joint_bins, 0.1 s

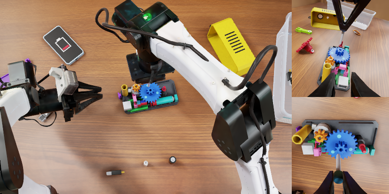R joints 38 126 116 -83 -1 25, 322 10 130, -5 0 -100, 20 -98 -1, 10. L joints 11 99 42 -26 78 70, 290 143 118, 24 -95 -20, -93 -28 22, 16. Camera 19 35 906, 31 -2 -95, -1 -100 1

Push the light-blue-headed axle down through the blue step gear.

128 128 126 129 128 128 0 128 129 128 129 128 132 41
